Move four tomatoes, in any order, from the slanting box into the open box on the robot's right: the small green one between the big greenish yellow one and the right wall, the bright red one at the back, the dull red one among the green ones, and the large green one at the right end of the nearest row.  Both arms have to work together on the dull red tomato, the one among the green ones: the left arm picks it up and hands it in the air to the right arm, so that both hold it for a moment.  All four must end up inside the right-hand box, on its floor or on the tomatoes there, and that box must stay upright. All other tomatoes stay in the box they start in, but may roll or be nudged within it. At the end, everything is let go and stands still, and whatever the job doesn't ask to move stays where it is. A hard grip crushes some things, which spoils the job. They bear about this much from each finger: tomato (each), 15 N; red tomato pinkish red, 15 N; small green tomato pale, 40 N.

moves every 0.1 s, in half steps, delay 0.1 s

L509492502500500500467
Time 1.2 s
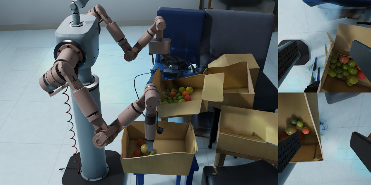C534 R515776539502600501491501400082e466742523 L536776745504600501599496490082e489743726

R497500497 L519478505501500498467
R497500497 L522474508501500498486
L525472508
L523474506
L516482506
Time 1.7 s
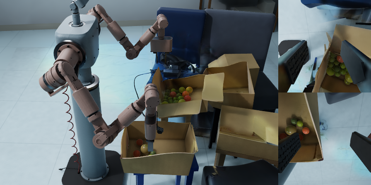C534 R515776539502600501491501400082e466742523 L540772746504600501599496490051e493740727

L516482506
L521478507
L523474506
L523472506
L523472506
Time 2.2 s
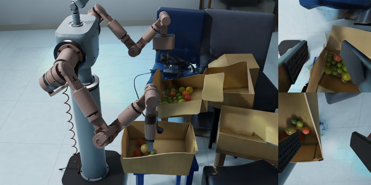C534 R515776539502600501491501400082e466742523 L544768747504600501599497490050e496736728

L516480506
L509490505
L505496504
L503496503
L504496501
L504496501
L502498501
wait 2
L509502495e500500500
L531512481505502494500e495506496
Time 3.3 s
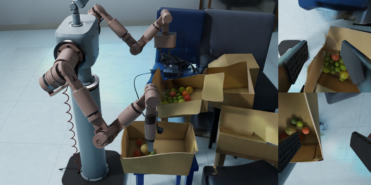C534 R515776539502600501491501400082e466742523 L546766747504600501599496490050e498733729

L558528457510504488500e489516488
L578544427511508483500e481522482
L586560392509512479500e477526478
L581572357505514478500e473530476
L564584328498516480500e472528471
